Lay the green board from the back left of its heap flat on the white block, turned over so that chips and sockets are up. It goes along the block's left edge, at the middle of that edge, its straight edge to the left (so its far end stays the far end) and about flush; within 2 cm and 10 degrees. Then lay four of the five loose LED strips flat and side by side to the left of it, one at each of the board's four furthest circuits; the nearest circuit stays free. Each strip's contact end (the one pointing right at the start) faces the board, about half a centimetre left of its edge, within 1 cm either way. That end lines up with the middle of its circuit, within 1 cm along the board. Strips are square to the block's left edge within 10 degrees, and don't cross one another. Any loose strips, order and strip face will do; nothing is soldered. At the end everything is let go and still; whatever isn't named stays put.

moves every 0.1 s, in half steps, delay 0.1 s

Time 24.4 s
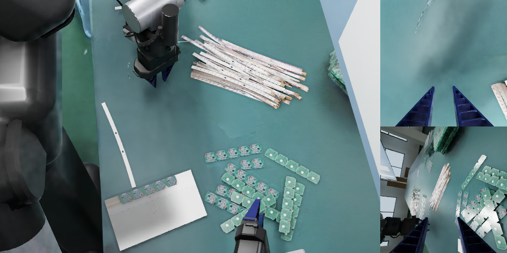C564 R529740324531534589522588459045e447706270 L473775417495600498578505563030e431699468

L629494550506472491500
L620494547506474491500
L614494546505476494500
L586496534504482495500
L559496524502488496500
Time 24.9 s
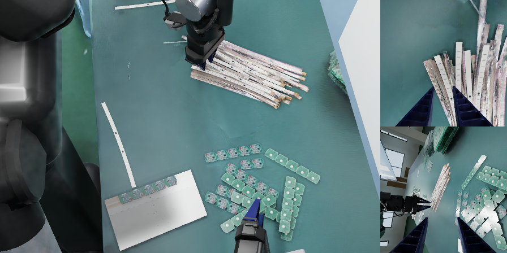C564 R529740324531534589522588459045e447706270 L506773430501600502560497580030e446697462

L527500510
L511498502
hold
hold
hold
L500508500500500500486
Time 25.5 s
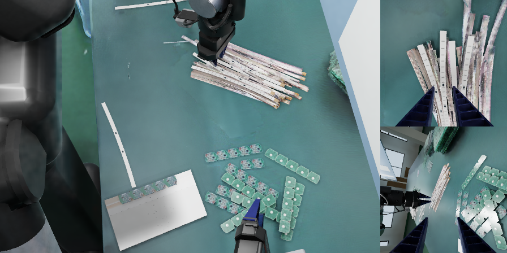C564 R529740324531534589522588459045e447706270 L512773432502600503557496582030e449696460

L500514500500500500486
L497526500501500502492
L497534500
L496530501
L496522501
